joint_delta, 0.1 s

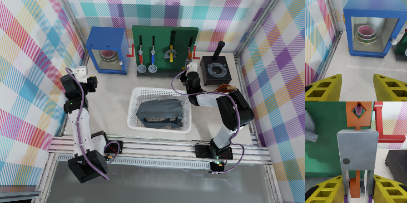R joints 27 100 45 41 24 6, 455 -152 160, 98 3 -22, 3 -100 2, 34. L joints 24 48 43 -21 17 9, 296 385 251, 90 8 -42, 9 -100 0, 43. Camera -182 30 944, 46 2 -89, 5 -100 0

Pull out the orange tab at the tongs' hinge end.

R499504502509501501466 L500500500500500500501
